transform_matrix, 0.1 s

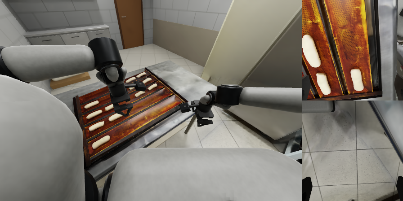R 361 -192 123, 3 -2 -100, 100 -1 3, 89. L 347 183 232, 0 -1 -100, -91 -41 0, 90. Base. Camera 64 59 568, 69 0 -72, 0 -100 0
right matrix: 0.013 0.999 0.032 0.361 1.000 -0.013 -0.017 -0.192 -0.017 0.032 -0.999 0.123; gripper: 0.089
left matrix: 0.408 -0.913 0.003 0.347 -0.913 -0.408 -0.009 0.183 0.009 0.001 -1.000 0.232; gripper: 0.090
base: 0.000 0.000 0.000

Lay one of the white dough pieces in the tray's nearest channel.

right matrix: 0.012 0.999 0.032 0.361 1.000 -0.012 -0.016 -0.192 -0.016 0.032 -0.999 0.123
left matrix: 0.408 -0.913 0.001 0.347 -0.913 -0.408 -0.010 0.183 0.009 0.003 -1.000 0.232; gripper: 0.089
base: 0.009 0.003 -0.011
